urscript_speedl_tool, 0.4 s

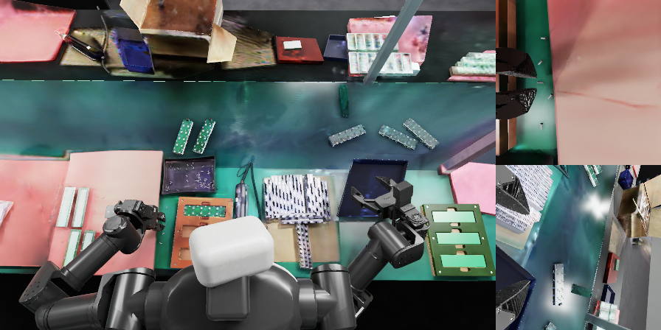R 396 1100 349, -33 56 76, 92 1 39, 92. L -354 1308 238, 17 99 -1, 7 0 100, 14. Camera 1337, -1 94 35, 100 1 0

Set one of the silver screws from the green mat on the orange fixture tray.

speedl(in_tool([0.000, 0.000, 0.000, 0.00, 0.00, 0.00]), a=5) # right
rq_move(0) # right
speedl(in_tool([-0.001, -0.001, 0.035, 0.01, -0.02, 0.02]), a=5) # left
rq_move(218) # left
